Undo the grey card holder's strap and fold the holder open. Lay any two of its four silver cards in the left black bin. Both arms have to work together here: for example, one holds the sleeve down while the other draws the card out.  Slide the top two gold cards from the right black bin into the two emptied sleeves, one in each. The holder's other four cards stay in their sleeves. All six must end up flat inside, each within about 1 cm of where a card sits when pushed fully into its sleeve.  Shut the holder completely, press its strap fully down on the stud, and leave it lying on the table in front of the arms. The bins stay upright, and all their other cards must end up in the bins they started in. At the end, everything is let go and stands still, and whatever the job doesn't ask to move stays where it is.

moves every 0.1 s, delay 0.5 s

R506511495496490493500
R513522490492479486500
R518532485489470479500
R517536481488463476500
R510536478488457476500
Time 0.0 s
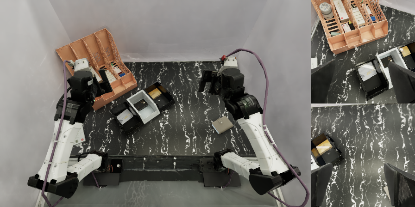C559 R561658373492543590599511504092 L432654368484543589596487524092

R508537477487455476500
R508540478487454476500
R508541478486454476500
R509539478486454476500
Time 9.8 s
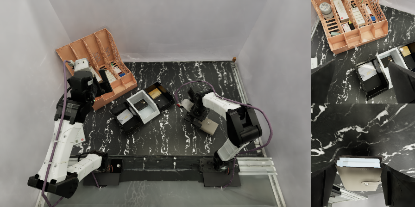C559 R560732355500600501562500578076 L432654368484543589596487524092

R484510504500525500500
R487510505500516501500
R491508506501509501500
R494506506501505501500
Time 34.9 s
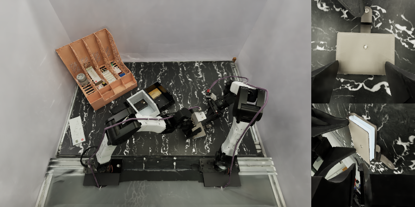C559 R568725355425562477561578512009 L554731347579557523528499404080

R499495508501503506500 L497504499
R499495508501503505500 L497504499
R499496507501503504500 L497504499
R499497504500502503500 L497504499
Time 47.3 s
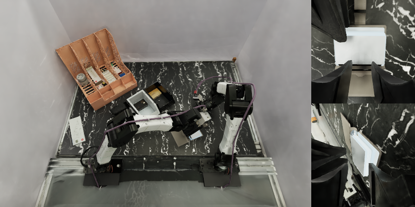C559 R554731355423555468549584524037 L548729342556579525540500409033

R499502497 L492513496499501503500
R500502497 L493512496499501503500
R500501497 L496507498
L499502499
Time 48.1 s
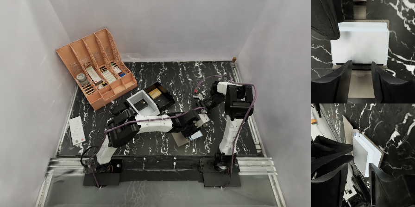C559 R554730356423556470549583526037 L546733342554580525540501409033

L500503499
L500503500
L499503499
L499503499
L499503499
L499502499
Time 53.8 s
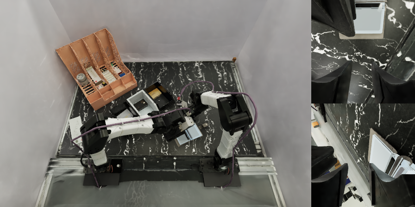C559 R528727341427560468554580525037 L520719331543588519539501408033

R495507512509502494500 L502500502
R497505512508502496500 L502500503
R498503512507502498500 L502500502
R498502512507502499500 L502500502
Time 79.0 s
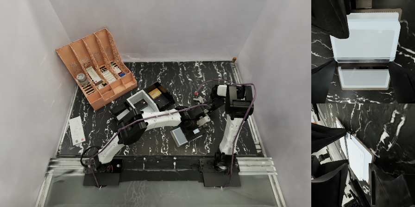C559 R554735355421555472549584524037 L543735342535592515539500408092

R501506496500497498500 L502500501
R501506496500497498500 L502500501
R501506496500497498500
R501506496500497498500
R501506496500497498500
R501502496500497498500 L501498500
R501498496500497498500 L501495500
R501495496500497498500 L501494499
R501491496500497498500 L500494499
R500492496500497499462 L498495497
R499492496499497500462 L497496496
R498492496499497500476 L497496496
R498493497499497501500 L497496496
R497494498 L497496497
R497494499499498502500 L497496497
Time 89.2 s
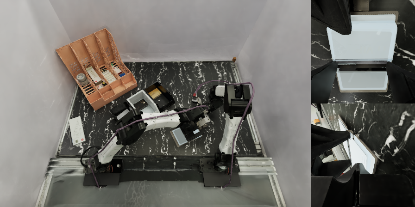C559 R552735353420551469546586522000 L544736342539591516539500408084

R501503502 L494497498
R501503502 L495497498
R501503502 L496497498
R501503502 L497498499
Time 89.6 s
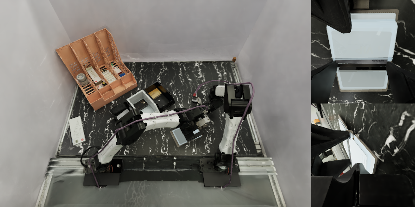C559 R552735353420551469546586522000 L543736342538591516539500408084

R502503502 L502498501
R502503502 L505499502
R501503502 L506499502
R501503502 L506499502
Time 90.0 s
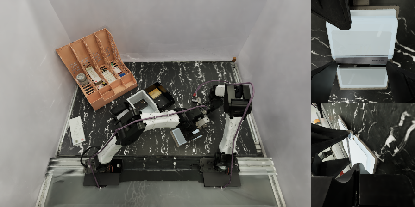C559 R552735353420551469546586522000 L541735341536592515539500408084

R501503502 L506499502
R501503502 L506499502
R501503502 L500499500
R501503502 L494499498
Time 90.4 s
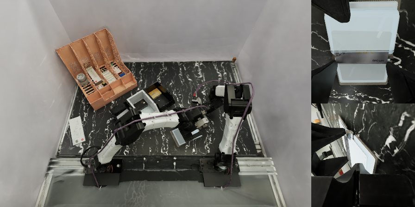C559 R552735353420551469546586522000 L540735340535593515539500408084

R501503502 L489498496
R501503502 L486498494
R501503502 L488499494
R502503502 L487500494
R502503502 L488500494
R501503501 L489501495
R501503501 L490499496
R501503501 L490497496
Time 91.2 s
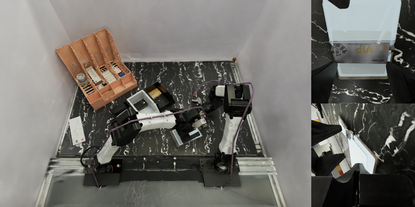C559 R552735353420551469546586522000 L534734338535593515539500408084

R501503501 L489485500
R501503501 L487473503
R501503501 L487468505
R501503501 L476470508499498502500
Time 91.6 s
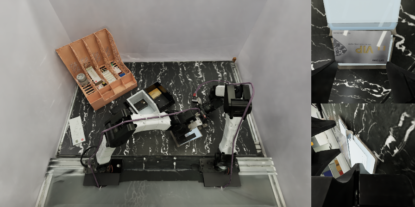C559 R552735353420551469546586522000 L529733336535592515539500408084

R501503501 L469474512498496504500
R502503501 L467478512498496504500
R501503501 L463480513497496504500
R501502501 L461483513497497504500
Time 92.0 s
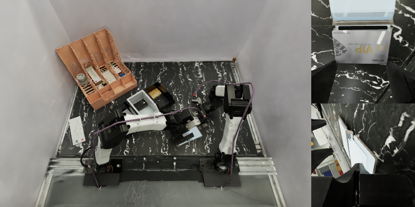C559 R552735353420551469546586522000 L527726335538591516539500408084

R501502501 L461488511497498505500
R501502501 L457494510496498506500
R502502501 L454499508495498507500
R501502501 L455502507494498507500
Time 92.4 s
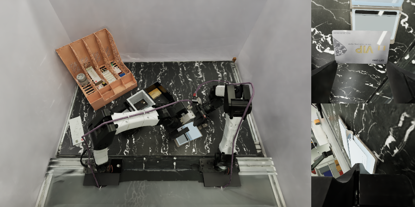C559 R552735353420551469546586522000 L518717340536591519545501410084

R501502501 L454503508494498507500
R501502501 L454503508494498506500
R501502501 L456505507494499506500
R501502501 L455505508494499506500
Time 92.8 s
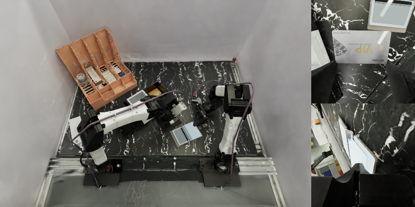C559 R552735353420551469546586522000 L507709345534592521550501413084

R501502501 L456506508494499505500
R501502501 L458507507494499505500
R501502501 L456509507494499505500
R501502501 L457510507494499505500
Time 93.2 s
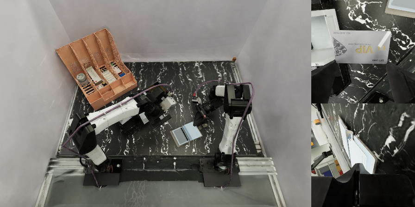C559 R552735353420551469546586522000 L492706350529593521556501417084

R501502501 L459511506494500505500
R501502501 L458514507494501504500
R501502501 L458516507494503503500
R501502501 L460517506494503502500
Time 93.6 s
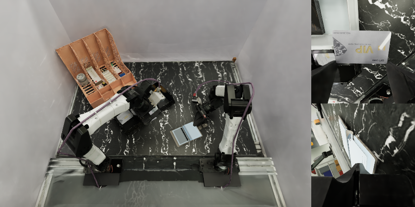C559 R552735353420551469546586522000 L480705354526594521560502420084

R501502501 L464524506495504501500
R501502501 L468530506495505500500
R501502501 L475533505496506500500
R501502501 L487535506498506499500
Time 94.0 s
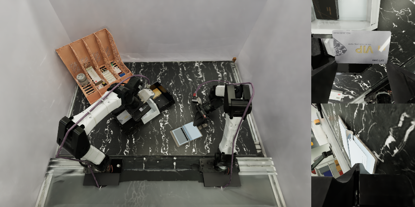C559 R552735353420551469546586522000 L467706358522595521563503423084

R501502501 L498537506499506498500
R501502501 L504539505499505497500
R501502501 L505538505499503497500
R501502501 L505533506499502498500
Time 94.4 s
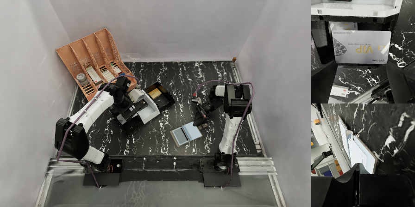C559 R552735353420551469546586522000 L454712359519597518564501424084

R501502501 L504531506498502498500
R501502501 L504529505498502498500
R501502501 L504527504497502498500
R501502501 L503526502497502499500
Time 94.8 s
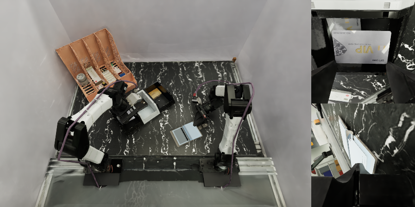C559 R552735353420551469546586522000 L453721359520596518562502421084

R501502501 L503524501496502499500
R501502501 L502522500496501499500
R501502501 L502522499496501499500
R501502501 L502523499496501499500
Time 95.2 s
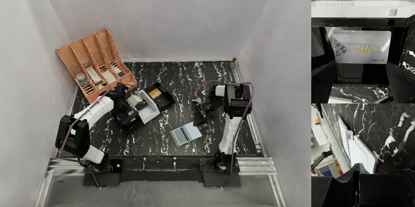C559 R552735353420551469546586522000 L453725361521596519561503421084

R501502501 L502522498496501499500
R501502501 L502519498495502499500
R501502501 L502517498495501499500
R501502501 L502515498495501499500
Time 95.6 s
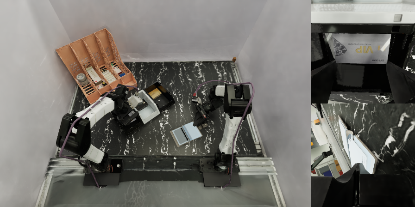C559 R552735353420551469546586522000 L453727361521596520561503421084

R501502501 L502515498495501499500
R501502501 L501514497495501499500
R501502501 L501512497496501499500
R501502501 L500507498
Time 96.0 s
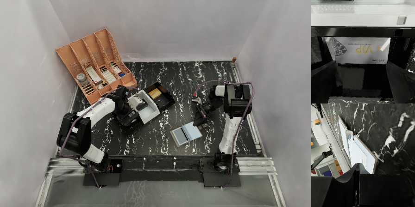C559 R552735353420551469546586522000 L453729361521596520561503421084

R501502501 L500503499
R502502501
R501502501
R501502501
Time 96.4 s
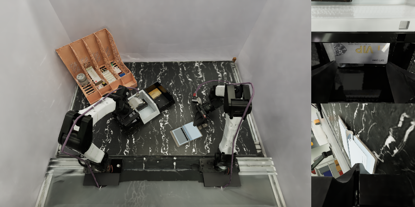C559 R552735353420551469546586522000 L453732361521596517561500421084

R501502500
R501502501
R501502501
R501502501 L500500499500500501514
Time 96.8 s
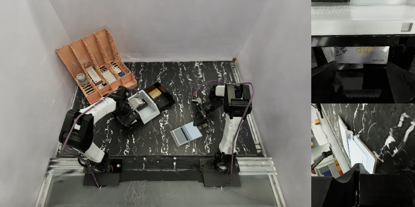C559 R552735353420551469546586522000 L454733361523596516561499420084

R501502501 L500500499500500501508
R501502501 L500500499500500500507
R501502500
R501502501
R501502501
R501502500
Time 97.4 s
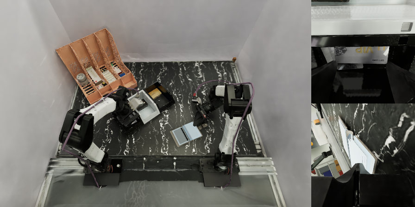C559 R552735353420551469546586522000 L454733361522596516561499420091

R501502501
R501502501 L500485501
R501502501 L500470501
R501502500 L500456501
R501502500 L501443503
R501502501 L510440512503500500460
R501502500 L518444517501500501460
R501502500 L525458523502500502460
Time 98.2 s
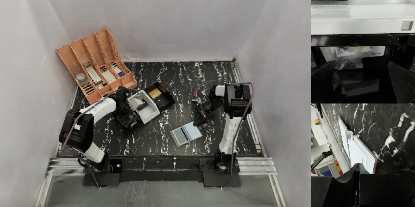C559 R552735353420551469546586522000 L453732360522597514561498420091

R501502500 L528473525501499503460
R501502500 L523487521500498503460
R501502500 L523489524502497503466
R501502500 L525488530504496503487
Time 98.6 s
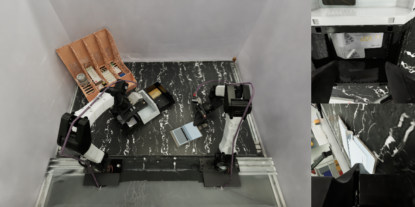C559 R552735353420551469546586522000 L456716365524595519560501420053

R501502500 L526487531506497502500
R501502500 L528488533506497502500
R501502500 L527490533507497502500
R501502500 L527490534507496502500
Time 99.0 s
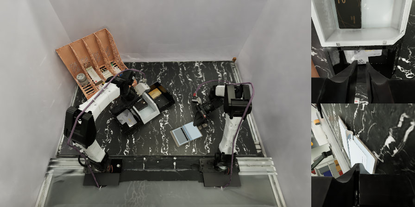C559 R552735353420551469546586522000 L465711374523595520558503418004

R501502500 L529492535507496502500
R501502500 L529493536507496501500
R501502500 L528494534507497501500
R501502500 L528496533507497501500
